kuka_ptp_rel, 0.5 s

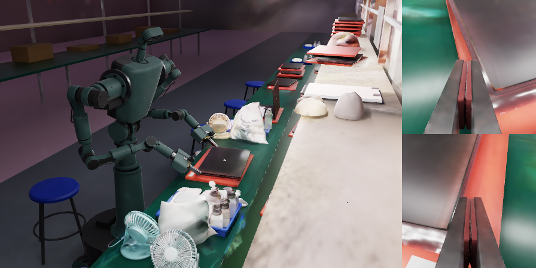R joints 103 -102 37 91 -49 -54 -133, 377 -97 34, 81 20 -56, 25 -97 2, 0. L joints -62 -107 124 -135 29 42 4, 349 268 33, 80 -21 -56, -22 -97 4, 0. Camera 965 -1677 853, -32 88 -34, 94 34 0

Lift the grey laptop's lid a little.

R: PTP_REL {A1 2.13, A2 -2.94, A3 -0.69, A4 4.63, A5 2.65, A6 -7.89, A7 -7.18}
L: PTP_REL {A1 -2.05, A2 -2.32, A3 6.08, A4 -6.34, A5 4.96, A6 10.56, A7 2.10}
